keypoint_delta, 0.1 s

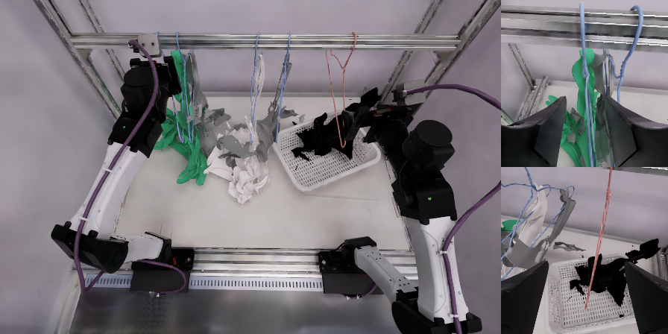R 262 499 440, -22 1 98, 98 1 22, 88. L -240 502 585, -10 2 99, 99 1 10, 45. Camera 957, -1 87 50, 100 1 0

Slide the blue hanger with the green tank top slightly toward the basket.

R500500500496500499505500501 L502519532486497500497498497
